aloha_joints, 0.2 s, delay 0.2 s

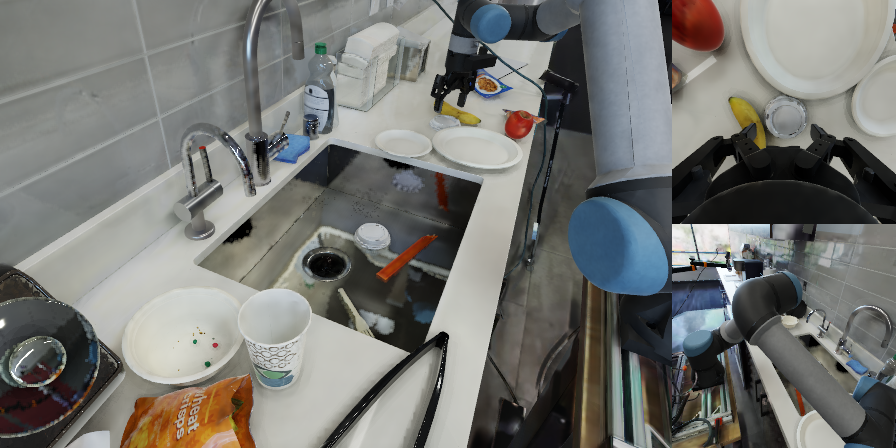R joints -239 -44 72 -118 -90 151, 508 -572 57, 0 0 -100, 49 87 0, 84. Camera 292 603 512, 33 -72 -61, -89 -46 5
[-4.163, -0.763, 1.251, -2.057, -1.569, 2.631, 0.99]

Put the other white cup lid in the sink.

[-4.161, -0.767, 1.259, -2.060, -1.567, 3.173, 0.99]
